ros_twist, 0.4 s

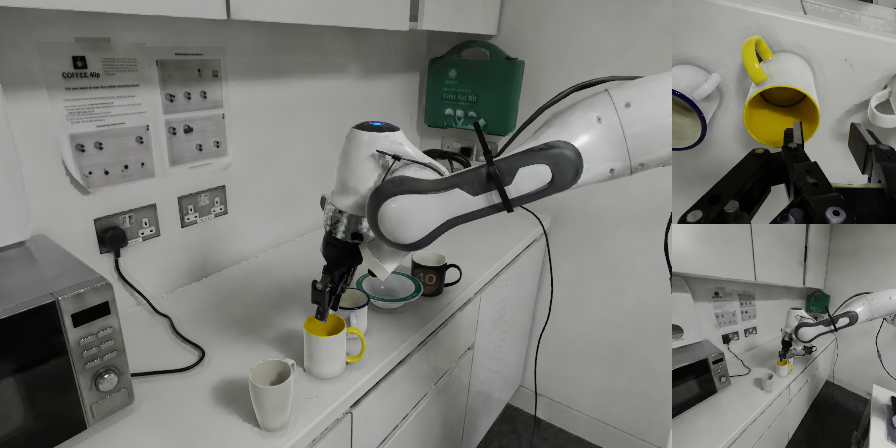R 691 234 157, 23 6 -97, -20 98 1, 39. Camera 232 772 596, 59 -72 -36, -77 -64 1

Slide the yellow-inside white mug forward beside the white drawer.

twist: {linear: {x: 0.000, y: -0.001, z: 0.001}, angular: {x: 0.00, y: 0.00, z: 0.00}}
gripper: {position: 0.039}
